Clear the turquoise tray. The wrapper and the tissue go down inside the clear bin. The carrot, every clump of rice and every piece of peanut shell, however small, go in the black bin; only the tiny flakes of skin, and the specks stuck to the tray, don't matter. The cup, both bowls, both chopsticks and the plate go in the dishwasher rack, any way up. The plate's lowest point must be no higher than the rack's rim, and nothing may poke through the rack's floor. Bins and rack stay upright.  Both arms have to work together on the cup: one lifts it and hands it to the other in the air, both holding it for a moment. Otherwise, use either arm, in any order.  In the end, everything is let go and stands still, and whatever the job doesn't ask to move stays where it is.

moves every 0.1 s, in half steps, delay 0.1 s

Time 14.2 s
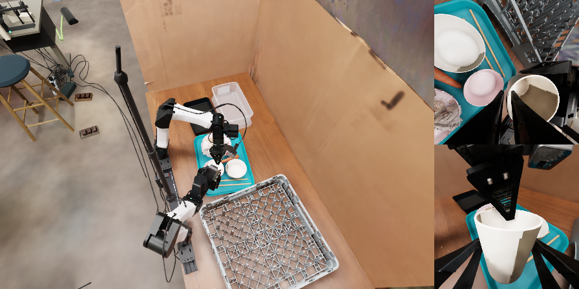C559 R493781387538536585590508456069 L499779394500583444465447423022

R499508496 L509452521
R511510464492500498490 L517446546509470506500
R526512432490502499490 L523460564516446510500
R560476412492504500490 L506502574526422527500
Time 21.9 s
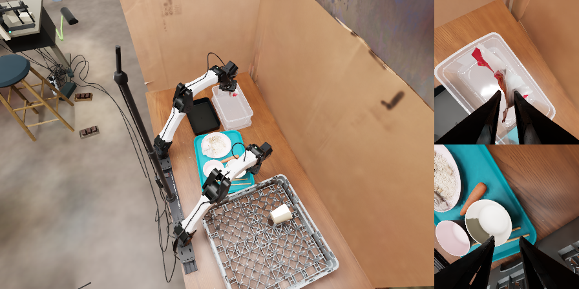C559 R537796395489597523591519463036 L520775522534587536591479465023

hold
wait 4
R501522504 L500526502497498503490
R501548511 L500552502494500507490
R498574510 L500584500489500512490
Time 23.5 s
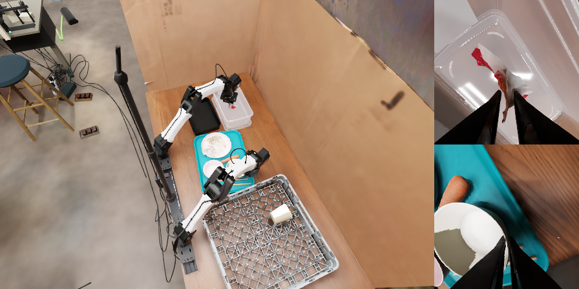C559 R537812398489596524591520464004 L520805522519595523594489466022

R497508495 L502494500500502498520
R505458503503500495497 L497470495503502497516
R515406512507500489497 L490450489505500495500
R515364512506500491497 L493404471511504488500
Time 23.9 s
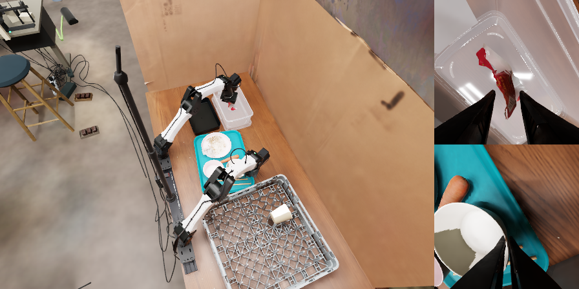C559 R536812397488597523591520464004 L520804522519595523593489466041

R520332518511500488497 L499354456517508482500
R524328494511508488497 L495358416516514486508
R520342462508514492497 L488394377510520492508
R529388410506526493497 L476448353503522503511
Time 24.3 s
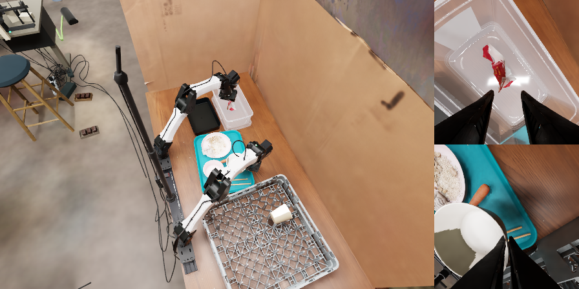C559 R536792396487597521590520463004 L519789513526593527591486461047

R546418371509538490497 L471480350499522510507
R549434335506546491497 L462488352499520512509
R546442328506548491497 L459482355499520510506
R541448333507546489497 L446480356499520510507
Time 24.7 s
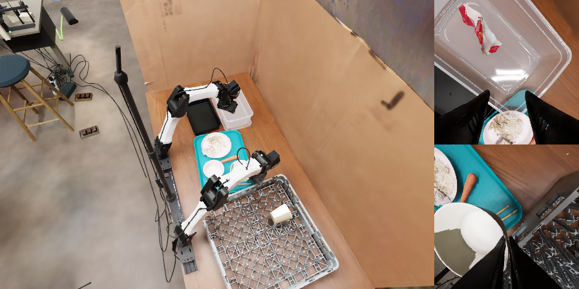C559 R541784375491597523582521446004 L516787487524595520585489448060

R539452334505546489497 L434484357498520514500
R539452334505544489497 L414494360497520518500
R540454335505544489497 L406500368496520517500
R539456334503544488497 L396506376495522519500
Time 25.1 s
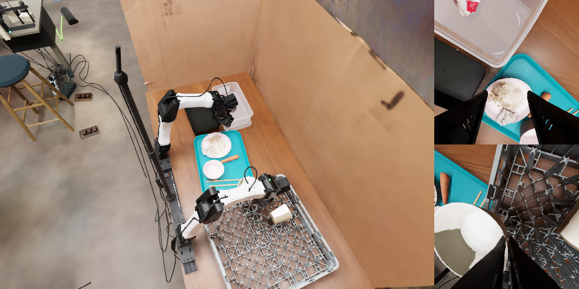C559 R547781347498597524564520426004 L506786461518598513576494435065

R536456336503542486497 L391508379495524519500
R534456335503540486497 L398522391493522519500
R534456335502538486497 L407536404494518517500
R534454337502538486497 L437550440495508511500
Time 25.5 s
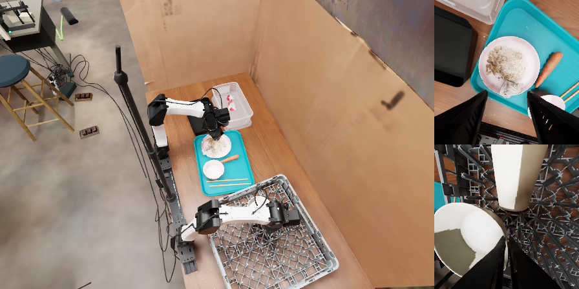C559 R554780319505597524542520411004 L491788441508599507564500423065

R541450339502538486497 L459556469497500505500
R543470350501536488497 L480544489
R538494361502532492497 L481532493
R522518413503520497497 L485520494
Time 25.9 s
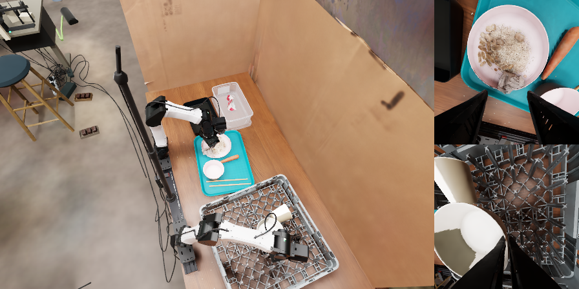C559 R559777292514597521520518404004 L486796436505600505561501421065

R516528455502508499497 L485514496
R510520484 L485512496
R508516494 L485510496
R501508496 L485510496
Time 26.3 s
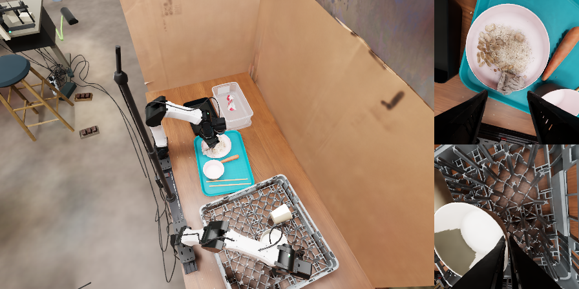C559 R561782283514597521513519403004 L486796436505600505561501421065

L485510496
R501496496 L488506497
R503494497 L494500499
R503494497
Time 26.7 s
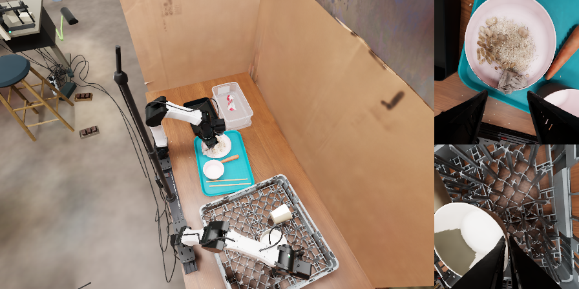C559 R561783283513597521513519403004 L484798436503600505562502422065

R503494497 L500496498
R500494498 L500496500
R500494500
R500494498
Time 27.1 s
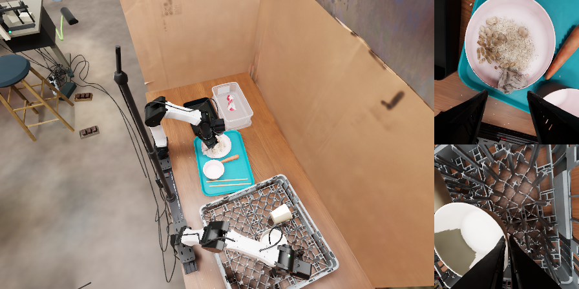C559 R561783284514597522514520403004 L484798435504600505563501422065

R500496498
R501496496
R499496496
R499496498
R500496500
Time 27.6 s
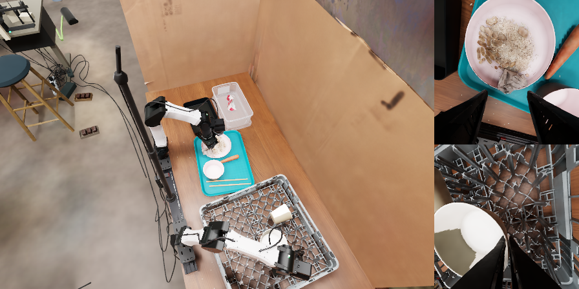C559 R561783283514597522514520403004 L484798435504600505563501422065

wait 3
R500508498497500497497 L503524495500496500500
R501518496495500495497 L506546491500490500500
R497522495495500497497 L502570490499488504500
R497516495493500496497 L496586491500488508500
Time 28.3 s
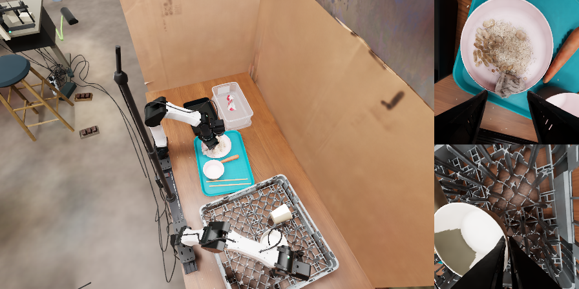C559 R562787283515596522514520403004 L486801435508600505564499423065

R498502493493500494497 L489582493499492510500
R497492495495500497497 L487570495499496510500
R497488495494500499524 L490544499500498508460
R499488496496500499524 L490526499500498506460
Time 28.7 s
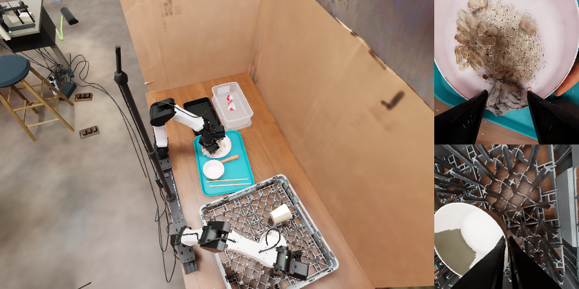C559 R562789283517596521515519403008 L486812434507600505567499426054

R501440488494500492515 L494516499500498506460
R505394479491500485500 L496514499501498504470
R498370501490492481500 L496514499501500504471
R485370527490482481500 L494514500500500506471
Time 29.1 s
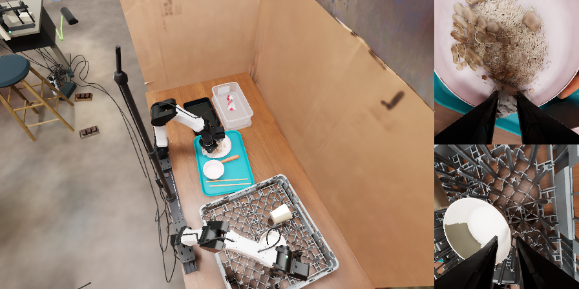C559 R561783283517596521515518403027 L486813434507600505567499426030

R450434580495468495500 L512470503502500499490
R436494620498458501500 L530428504502500490490
R423532647500452508500 L537386518503498486490
R426538644499454510500 L547352533505498481490
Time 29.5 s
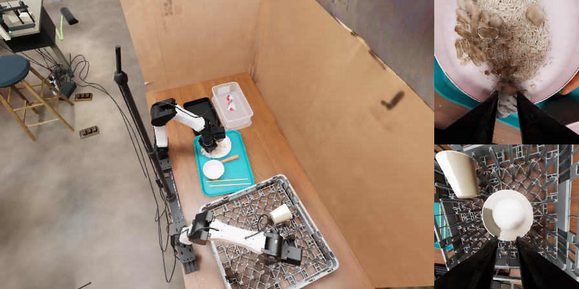C559 R552772295517596522530516406027 L485810433503600504567502426029

R431528639500454506505 L559366561507500481490
R431520639499456504505 L566396589508504486490
R431516641500454502500 L569428609509510490490
R430514643500456502500 L570450615510516494490
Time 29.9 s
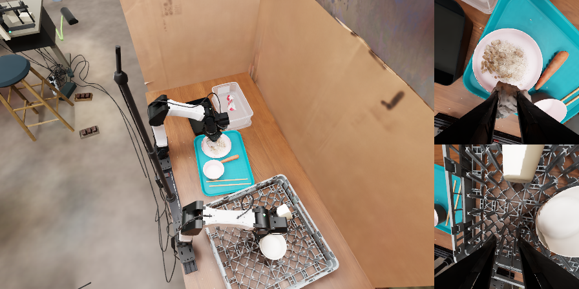C559 R539777320506597525553518417031 L493792443509599507569499428029

R430516643500458502500 L576456621512522493490
R428518643499460504500 L582454624513526491490
R429518641499462504500 L584456631514532487490
R429518639499462504500 L585460635514536485490
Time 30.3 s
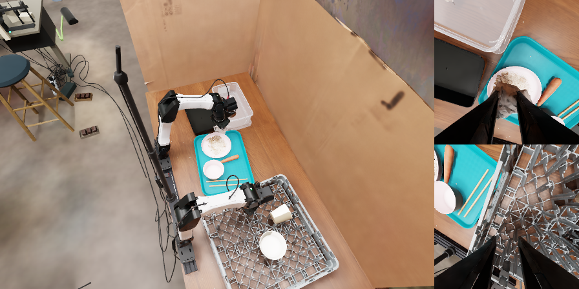C559 R528779345499596526575518436031 L505787462512599510565500424029

R429520639499466504505 L583468635512542485490
R433526642497470505505 L583474633513548483490
R440528646497478505500 L578480621513550483490
R448520652497484503500 L571482609510550484490
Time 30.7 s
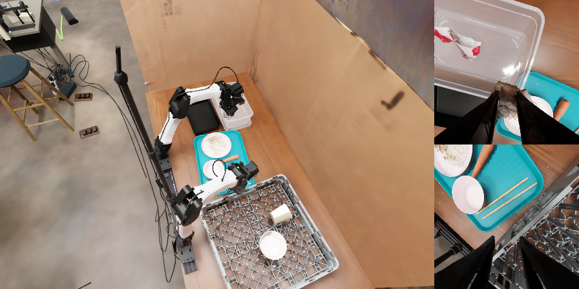C559 R514782368492596525588519456036 L519785485521597514553501415029

R456526637498490500500 L557482583508542486490
R462540622498494500500 L546480563508536486490
R479554575 L526480536505526489490
R494562540496504499500 L516478519504518493490
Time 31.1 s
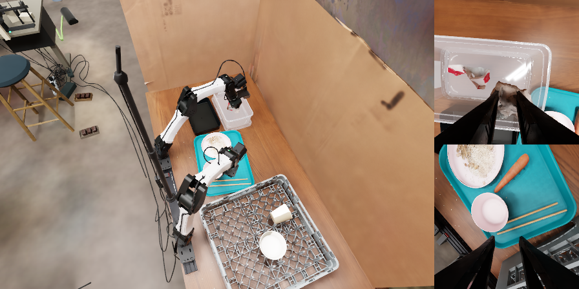C559 R506787389488596525592520466036 L528785498529595513537502407028

R504550516494506499500 L506480510501512494490
R498550501489504501500 L506482510501508494490
R494542499489502503500 L504484509501506494490
R492536498491502504500 L503484511501504494490
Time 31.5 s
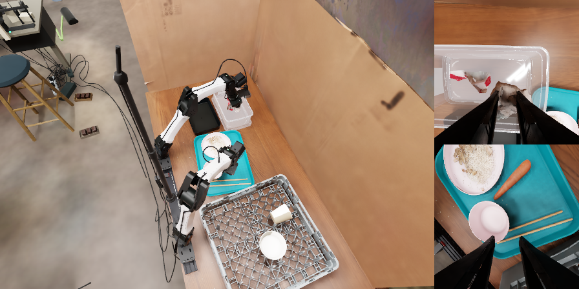C559 R507791393490596527591519464036 L529785499530595512533502406028

R492530498491502502500 L502486509
R492528500491502502500 L500490506
R494526500493500502500 L501494502
R494526500493500502500 L502494500
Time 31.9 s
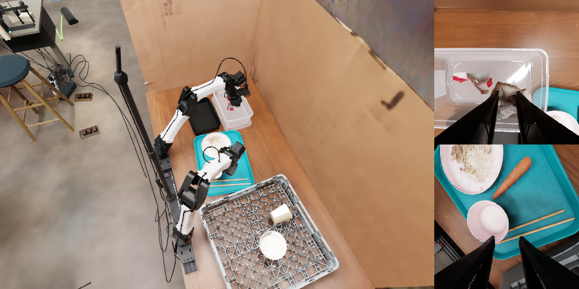C559 R507792393490596526591519464036 L529783500532594512531502405028

R494522499493500502500
R494514499
R498506500
hold
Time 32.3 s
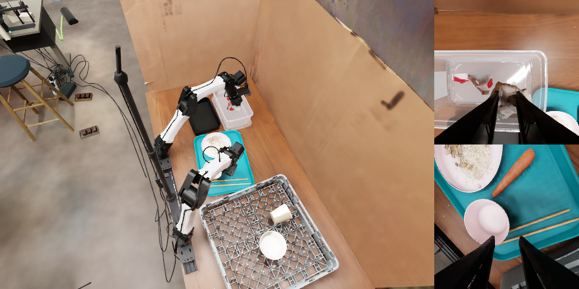C559 R506795393489597524591519463036 L530782500533594513531502405028

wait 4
R496524507 L498526500499498504490
R494548515 L498550500497498505490
R490574514 L496584499496498509490
R490584508 L491612496492498514490
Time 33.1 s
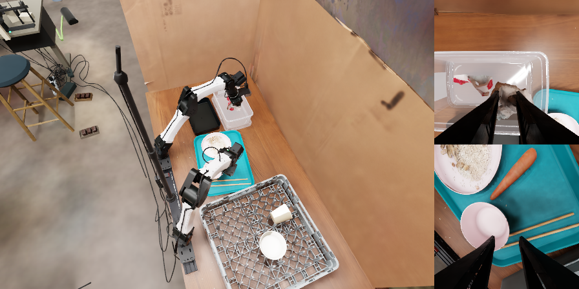C559 R506800395490596525591519464036 L530785500534593513531502405028

R493574502 L487624495492498516490
R496562499 L487624495492498516490
R499534498500500500464 L487602495494498515486
R499514498500500500464 L487584495495498513500
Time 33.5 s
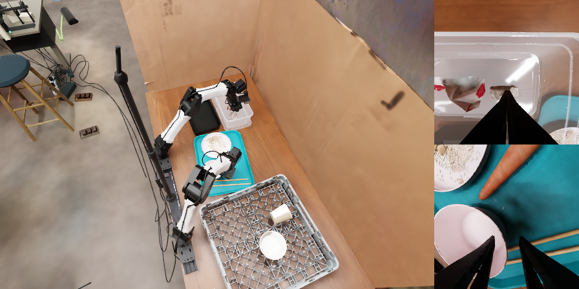C559 R505812396489597523591519463024 L530801500528595509531500405000

R500500502500500498489 L489554495498498510500
R500500500500500500500 L500500500500500500500
L500500500
hold
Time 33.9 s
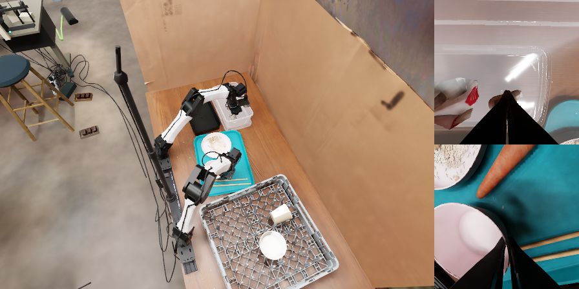C559 R504813395488597523591520463004 L529808500526596507531499405000

hold
hold
hold
L497502497
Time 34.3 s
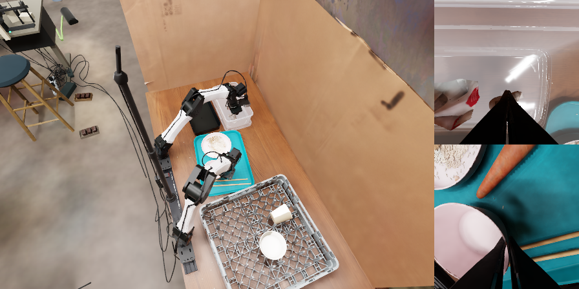C559 R504813395488597523591520463004 L530808500527596508531499405000

L497498497
L498494500
L500492500
L502490500
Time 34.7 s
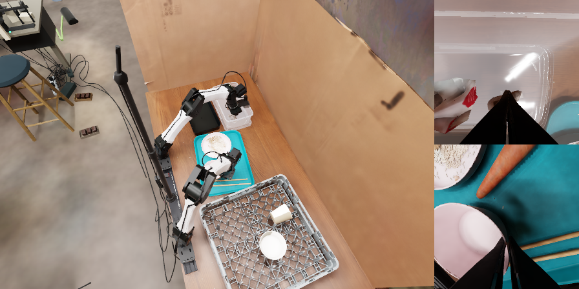C559 R504813395488597523591520463004 L529809500526596507531498405000

L502490500
R500470500 L500460500502500499514
R500442500 L498432500503500497510
R503390505 L497382495506500491525
R512338519510500494497 L501338496513500483517
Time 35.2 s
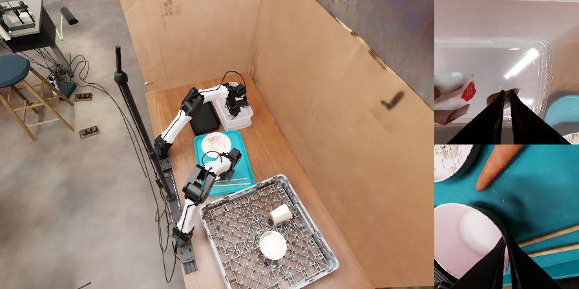C559 R502812392485597517590521462004 L527807498523597505531497405015

R525306515519504488497 L481350454512502487519
R528300497522508487497 L461386411508504492512
R532350438519522488497 L441446369499504504513
R542398393517532490497 L442490347495504511508
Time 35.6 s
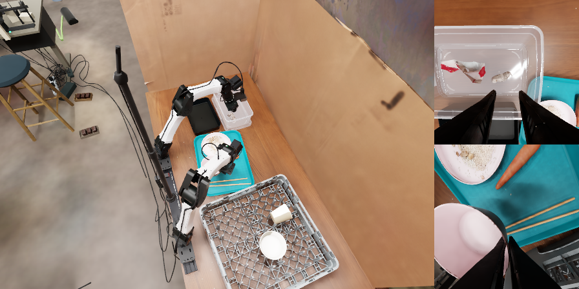C559 R503789390486597518590520461004 L521785490529595509530500404041

R541438349510540494497 L458512341495500513507
R532460337507542498497 L472514342497498512500
R525468337505540497497 L499512345500496508500
R525468339505538497497 L515514347502494507500
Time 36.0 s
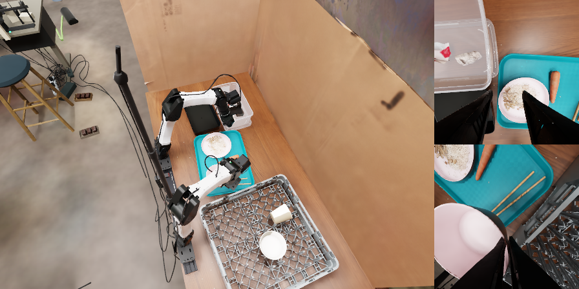C559 R510781366494597523579519441004 L514785461524597503523498403050

R524470341507534496497 L529518348502490507500
R524472343507532496497 L530522351502488507500
R520474344507530496497 L530534367502488507500
R520474348507528496497 L530552384502486507500
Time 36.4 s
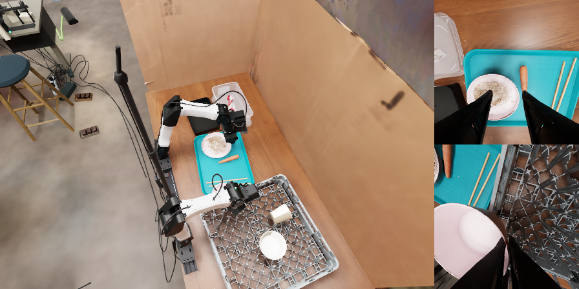C559 R515778337500597523561518423004 L519786433522598502519498402050

R520474348508526494497 L524568432505486505500
R520474348506526491497 L516572471505486503500
R524470349507524489497 L503562497505488505500
R533468349505524489497 L494560507506492510500
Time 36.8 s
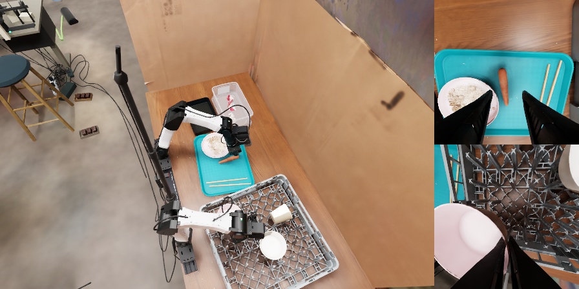C559 R518777309503597523540520411004 L523793420523597502521497402050

R539468347503526488497 L495546505506494510500
R539468347503526488497 L495536503506496510500
R534480358501524488497 L497530503504496509500
R532492368501522488497 L497530503504496509500
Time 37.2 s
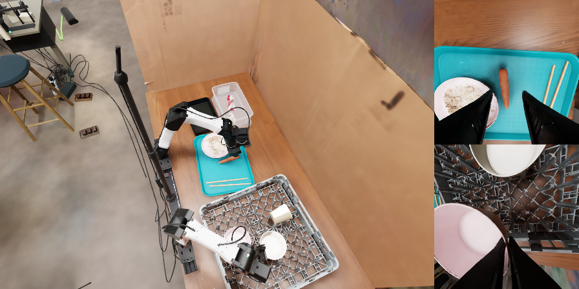C559 R523776282508597522521520404004 L523796420522597503523498403050

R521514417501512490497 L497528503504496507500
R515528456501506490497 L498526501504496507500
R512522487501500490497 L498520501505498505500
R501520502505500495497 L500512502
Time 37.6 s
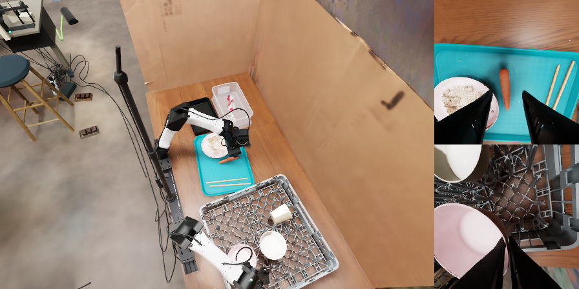C559 R526781268513597520513519403004 L522799421520598504524499403050

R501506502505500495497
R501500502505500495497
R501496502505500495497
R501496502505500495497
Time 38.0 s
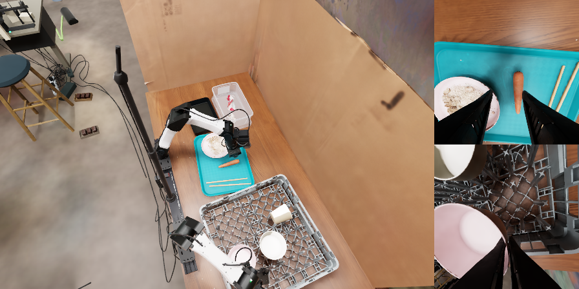C559 R525783268513597521513519403004 L522799422519598506525501403050

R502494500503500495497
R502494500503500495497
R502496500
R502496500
